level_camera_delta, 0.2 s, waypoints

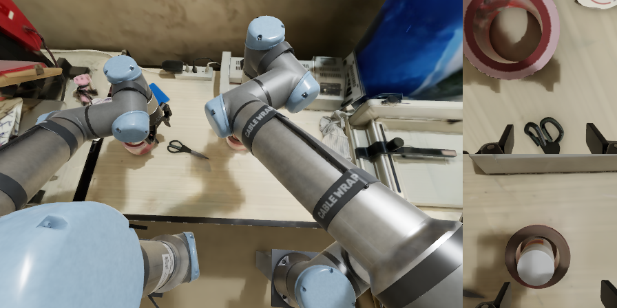R 65 596 389, -1 100 3, 100 2 -7, 88. L -250 676 360, 0 100 0, 46 0 89, 74. Camera 766, 1 92 38, 100 -1 0

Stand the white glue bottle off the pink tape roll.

R479528501496500499500 L500500500500500500501
